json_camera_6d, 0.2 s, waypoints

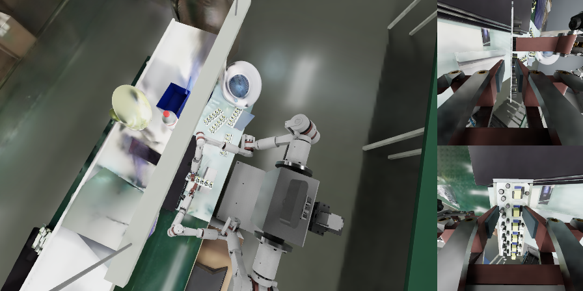R -164 211 1253, -21 72 66, 28 -60 75, 41. L -151 268 1229, 30 -60 74, 21 -72 -66, 18. Camera 1418, 0 -24 -97
{"right": {"position": [-0.164, 0.211, 1.253], "rotation": [-0.937, -0.341, 0.079, 0.282, -0.603, 0.746], "gripper": 0.041}, "left": {"position": [-0.151, 0.268, 1.229], "rotation": [-0.931, -0.352, 0.093, 0.205, -0.719, -0.664], "gripper": 0.018}}

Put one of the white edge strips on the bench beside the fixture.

{"right": {"position": [-0.164, 0.211, 1.253], "rotation": [-0.937, -0.340, 0.078, 0.281, -0.606, 0.744], "gripper": 0.000}, "left": {"position": [-0.145, 0.258, 1.236], "rotation": [-0.929, -0.357, 0.097, 0.207, -0.718, -0.664], "gripper": 0.012}}
